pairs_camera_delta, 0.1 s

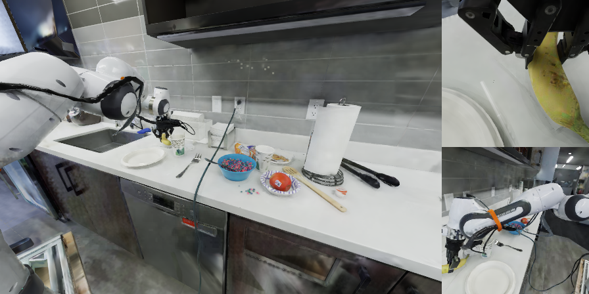R -389 -48 1012, -18 80 57, 81 -20 55, 32. Camera 402, 1 -92 -40

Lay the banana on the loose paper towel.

position x=+0 y=-2 z=+13 rotation rx=+1.3 ry=+0.3 rz=-0.6 grip=-1
